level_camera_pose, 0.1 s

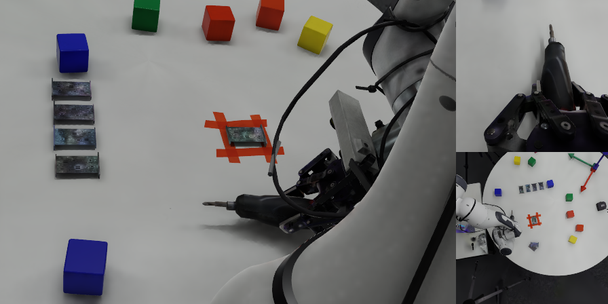R 223 669 552, -64 77 -4, -1 4 100, 43. Camera 701, 14 71 69, 98 -20 0
R556667388436577496499504600043

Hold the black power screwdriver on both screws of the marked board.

R553663390432573499498500600004
